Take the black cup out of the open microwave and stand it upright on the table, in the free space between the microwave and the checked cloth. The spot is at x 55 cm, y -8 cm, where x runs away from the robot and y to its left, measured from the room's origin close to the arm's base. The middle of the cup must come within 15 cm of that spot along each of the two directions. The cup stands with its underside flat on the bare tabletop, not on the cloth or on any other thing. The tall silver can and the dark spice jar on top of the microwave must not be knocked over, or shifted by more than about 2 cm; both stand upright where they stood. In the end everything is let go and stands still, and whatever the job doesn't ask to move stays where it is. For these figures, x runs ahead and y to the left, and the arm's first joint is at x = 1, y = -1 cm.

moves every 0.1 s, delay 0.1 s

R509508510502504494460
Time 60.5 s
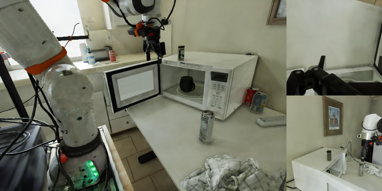C525 R512542440500600507443494582089e432449349

R519515519504508487460
R526523526506512481460
R529527529506514479462
R530528529506515479472
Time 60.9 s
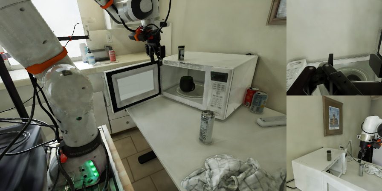C525 R517546446513598512449497586060e433449351

R532527529507515479482
R524519520505511485492
R524518521506509486500
R527518524506509484500
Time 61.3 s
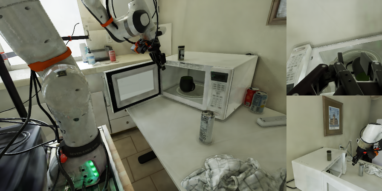C525 R525554453534593514460501592036e436449358

R524515521506508486500
R525518525507506486500
R526517527507505487500
R524511525506504489500
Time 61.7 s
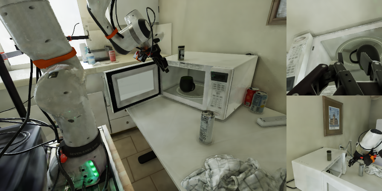C525 R532559458549586515467503594036e442449363

R523510526507503491500
R527510531508501490500
R533513535508500486500
R535515536508500486500
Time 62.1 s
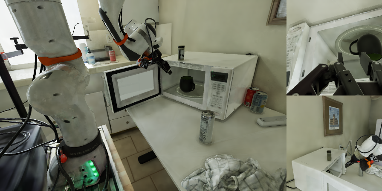C525 R537563463560578518468502595036e453451367

R538517539508499486500
R539518542508496485500
R537517543508495486500
R537518543508494486500
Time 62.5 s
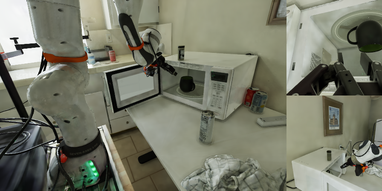C525 R547568471571566525466502594036e469455370

R537518541507493486500
R535517539506493486500
R526513531505495490500
R522511527504495492500
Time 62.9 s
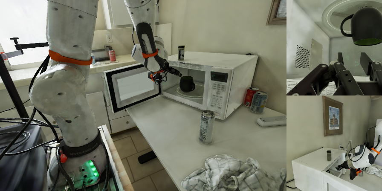C525 R556573480577554533460502591036e482462374

R520507524504496492500
R519504522503496492500
R517504520503496493500
R515503518503497494500
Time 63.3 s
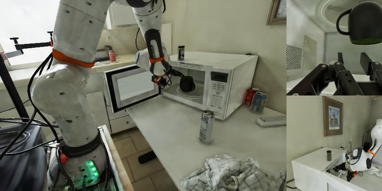C525 R561576484579548538456503590036e488468376

R513503516503497494500
R512502515502498495500
R511502514502498495500
R511501514502498495500
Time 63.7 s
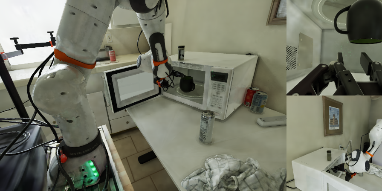C525 R564578487580544541453503588036e491471377

R510501513502498495500
R509500511502499497500
R507499509502499498500
R505498508
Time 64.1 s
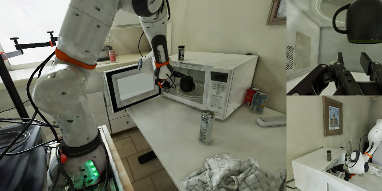C525 R565579489581541542452504588036e493473378

R505497507
R504497506
R504497506
R503498506
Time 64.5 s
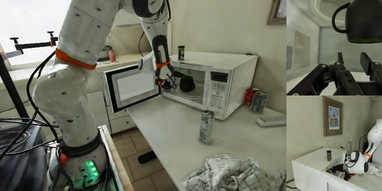C525 R566578489581541543452503588036e493473379

R502499504
R501500502
hold
hold
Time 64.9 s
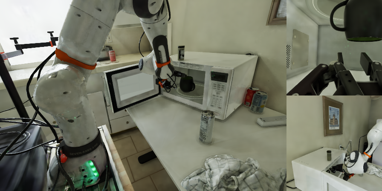C525 R566578491581539543452503587036e493473380

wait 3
R511506507
R523513514
R527516516
R530521519
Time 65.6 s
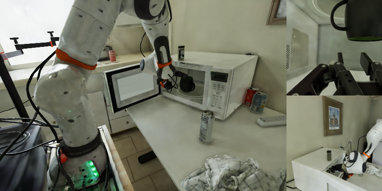C525 R570579492582539543452503588036e495475380

R527521519
R524519519
R520516518
R517513516
